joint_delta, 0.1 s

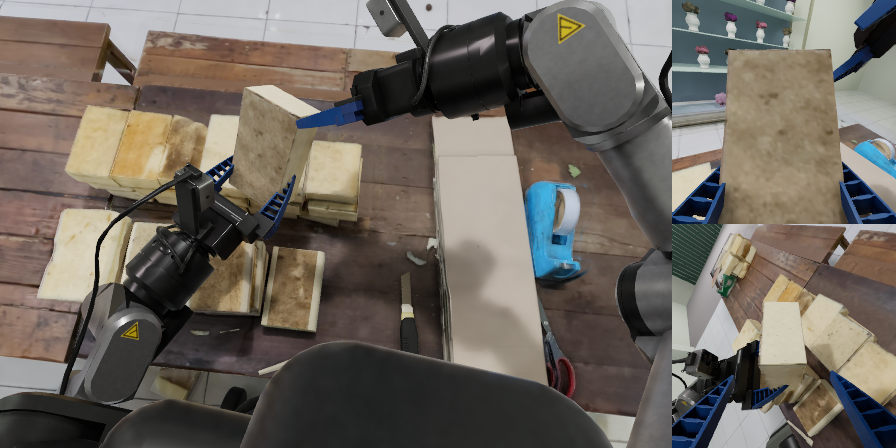R joints -81 -41 47 -74 65 -69 93, 427 89 383, -9 81 -58, 65 -40 -65, 91. L joints 25 24 -3 -137 -116 -19 -59, 381 170 292, 91 -41 -6, -39 -90 17, 81. Camera 137 16 883, 30 6 -95, 21 -98 0

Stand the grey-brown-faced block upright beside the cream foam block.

R501517509505510513501496 L500500500500500500500460
